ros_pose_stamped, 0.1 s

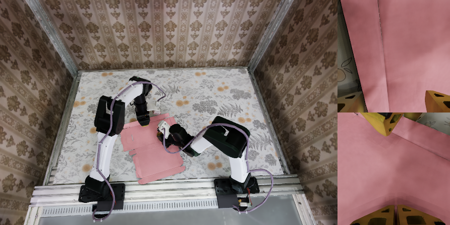R 279 44 14, 52 67 -53, 78 -62 -1, 0. L 351 126 27, -32 -6 -94, -92 -22 33, 48. Camera -146 25 935, 52 -3 -86, -5 -100 1
right_pose: {position: {x: 0.2785, y: 0.0443, z: 0.0140}, orientation: {x: -0.789, y: -0.378, z: -0.433, w: 0.214}}
right_gripper: {position: 0.0000}
left_pose: {position: {x: 0.3506, y: 0.1260, z: 0.0270}, orientation: {x: 0.772, y: -0.614, z: -0.111, w: 0.124}}
left_gripper: {position: 0.0483}

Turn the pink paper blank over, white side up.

right_pose: {position: {x: 0.2732, y: 0.0322, z: -0.0063}, orientation: {x: -0.809, y: -0.383, z: -0.401, w: 0.195}}
left_pose: {position: {x: 0.3465, y: 0.1256, z: 0.0304}, orientation: {x: 0.771, y: -0.611, z: -0.114, w: 0.136}}
left_gripper: {position: 0.0475}
